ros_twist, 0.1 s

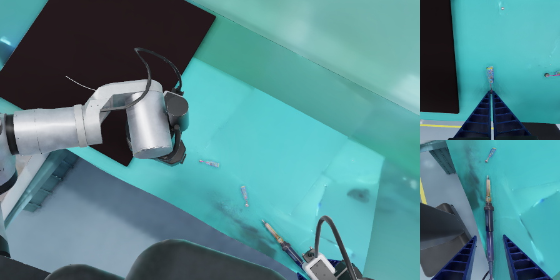R 185 -208 47, 30 49 -82, 86 -51 0, 43. L 314 157 15, 0 0 -100, -6 -100 0, 5. Camera 147 -11 1113, 21 7 -98, 31 -95 0

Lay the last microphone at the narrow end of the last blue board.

right_twist: {linear: {x: 0.000, y: 0.000, z: 0.000}, angular: {x: 0.00, y: 0.00, z: 0.00}}
right_gripper: {position: 0.044}
left_twist: {linear: {x: -0.006, y: 0.002, z: 0.004}, angular: {x: 0.00, y: 0.00, z: 0.00}}
left_gripper: {position: 0.040}
